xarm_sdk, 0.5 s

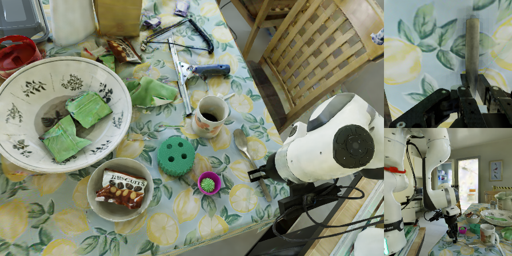R 342 50 23, 19 -9 -98, 42 91 0, 14. Camera 379 432 720, 22 -43 -88, -69 -70 17
arm.set_servo_cartesian([341.9, 50.2, 23.3, -179.9, 12.3, 155.1])
arm.set_gripper_position(145)

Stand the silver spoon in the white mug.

arm.set_servo_cartesian([348.5, 50.0, 98.4, -176.8, 14.6, 163.4])
arm.set_gripper_position(0)
